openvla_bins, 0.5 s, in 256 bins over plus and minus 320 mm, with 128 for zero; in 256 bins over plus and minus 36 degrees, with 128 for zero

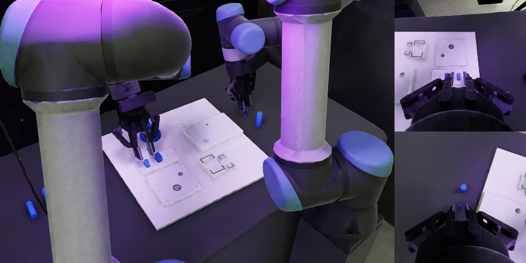R 146 -89 1301, 20 83 51, -62 51 -59, 25. L -141 51 1124, 26 93 27, -85 35 -40, 26. Camera 835, 0 -76 -65

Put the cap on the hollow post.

128 128 128 128 128 128 76 116 130 128 128 128 128 77
